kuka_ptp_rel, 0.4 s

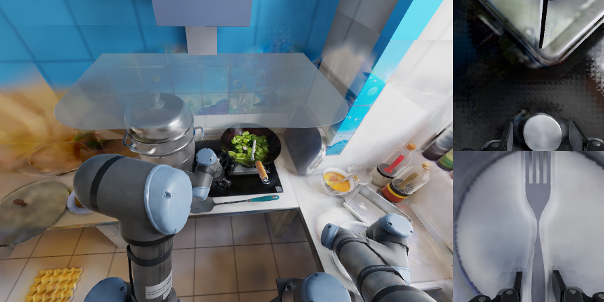R joints -117 -74 -155 -42 90 62, 152 -535 231, -1 0 -100, -100 0 1, 34. L joints -106 -114 -119 -18 82 21, 517 -20 239, 26 -22 -94, -63 -78 0, 60. Camera -73 -4 1109, 68 -4 -73, -3 -100 3

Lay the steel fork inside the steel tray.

R: PTP_REL {A1 -0.09, A2 -0.47, A3 -0.03, A4 0.50, A5 0.00, A6 -0.10}
R: GRIP(30.8)
L: PTP_REL {A1 0.31, A2 3.52, A3 -0.71, A4 -2.87, A5 -0.07, A6 0.20}
L: GRIP(60.1)
